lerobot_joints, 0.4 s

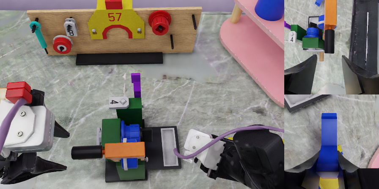R joints 36 48 26 -24 3 -42, 214 -186 94, 58 37 -72, 81 -32 49, 26. L joints -30 59 79 -70 41 45, 142 118 310, 9 -81 -57, -99 -5 -9, 49. Camera 5 -10 706, 51 1 -86, 1 -100 -1
{"right_j1.pos": 35.9, "right_j2.pos": 48.3, "right_j3.pos": 26.1, "right_j4.pos": -24.2, "right_j5.pos": 2.5, "right_j6.pos": -42.3, "right_grip.pos": 30, "left_j1.pos": -29.9, "left_j2.pos": 59.2, "left_j3.pos": 79.4, "left_j4.pos": -70.4, "left_j5.pos": 41.5, "left_j6.pos": 44.8, "left_grip.pos": 56}

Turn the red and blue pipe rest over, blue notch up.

{"right_j1.pos": 43.1, "right_j2.pos": 45.5, "right_j3.pos": 15.5, "right_j4.pos": -0.7, "right_j5.pos": 16.0, "right_j6.pos": -20.2, "right_grip.pos": 16, "left_j1.pos": -29.9, "left_j2.pos": 59.2, "left_j3.pos": 79.4, "left_j4.pos": -70.4, "left_j5.pos": 41.5, "left_j6.pos": 44.8, "left_grip.pos": 55}
